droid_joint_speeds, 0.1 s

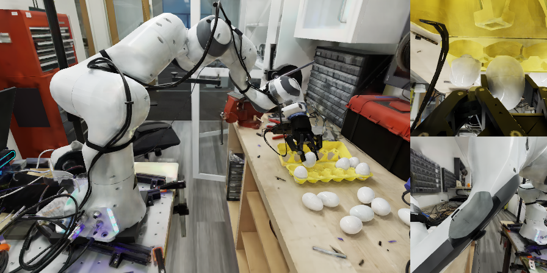R joints 54 62 -31 -71 -18 101 125, 625 202 73, 5 -79 -62, 100 7 0, 44. Camera 207 -469 497, 4 89 -44, 100 -4 2

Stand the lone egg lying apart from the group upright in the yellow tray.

[-0.01, 0.03, 0.01, 0.03, 0.00, 0.00, 0.01, 0.66]
